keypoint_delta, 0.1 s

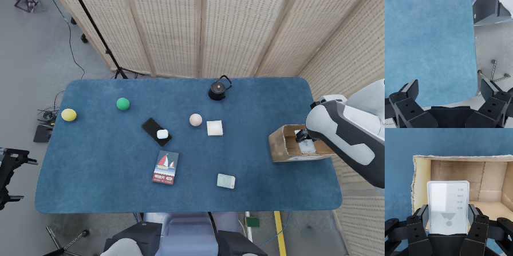R 445 639 202, -1 100 -3, 100 1 9, 53. L -466 508 40, 0 100 0, -11 0 -99, 85. Camera 833, 0 93 36, 100 0 0

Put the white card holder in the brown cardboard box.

R518487511542501510463499503
